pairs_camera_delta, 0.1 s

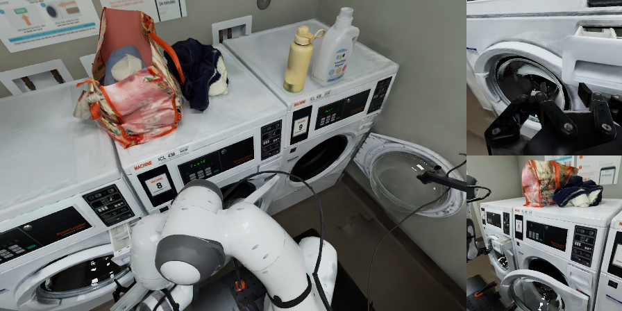R -413 452 874, -75 -27 60, 63 -56 54, 55. Camera 642, 0 -63 -78

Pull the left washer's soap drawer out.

position x=+5 y=-9 z=-6 rotation rx=-0.2 ry=-0.9 rz=+0.2 grip=-1
